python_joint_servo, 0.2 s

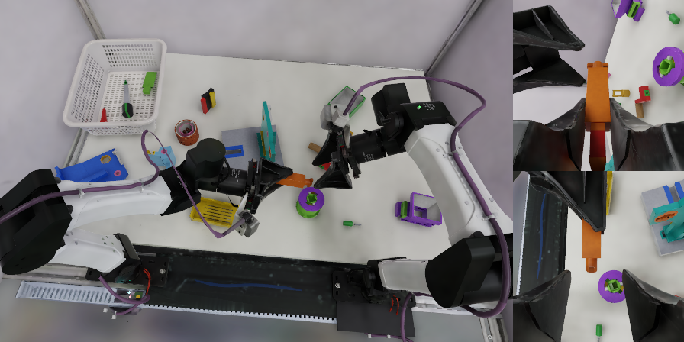R joints 11 79 73 -76 -60 -69, 203 -133 223, -9 86 -50, 98 0 -18, 57. L joints -51 79 36 28 40 86, 193 -64 202, -3 -98 -17, -22 17 -96, 22. Camera -122 -14 829, 46 2 -89, 7 -100 1
right.servo_j([0.196, 1.372, 1.266, -1.323, -1.046, -1.199])
right.gripper.move(0.057)
left.servo_j([-0.894, 1.383, 0.625, 0.497, 0.692, 1.508])
left.gripper.move(0.022)

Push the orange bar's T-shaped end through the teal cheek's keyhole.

right.servo_j([0.190, 1.392, 1.274, -1.358, -1.071, -1.222])
left.gripper.move(0.000)
